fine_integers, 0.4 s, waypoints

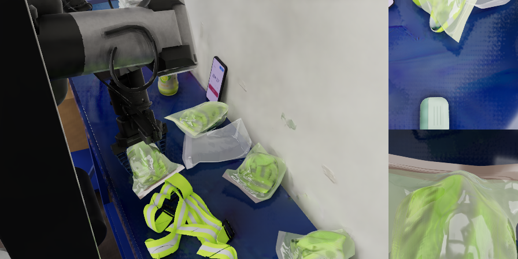R 221 -30 34, 6 -35 -94, -98 -18 0, 90. L 240 241 176, 47 -51 -72, -74 -67 0, 101. Camera 37 -740 789, 31 68 -66, 91 -41 0
22125,-3041,3365,22120,-18525,4023,8955,23981,24112,17557,24390,-10802,9835,10100

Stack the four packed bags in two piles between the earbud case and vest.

22039,-2887,10298,22176,-18600,3978,10100,23987,24136,17556,24388,-10808,9837,10100
